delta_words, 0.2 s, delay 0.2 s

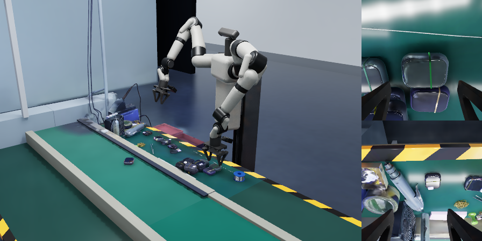R -136 660 2159, -24 95 -19, 64 1 -77, 56. L 167 797 1598, 0 100 0, 66 0 -75, 72. Camera 842, 0 34 94, 100 0 0

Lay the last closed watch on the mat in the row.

R right 0 open 1 L right 1 away 2 tipaway 0 open 1
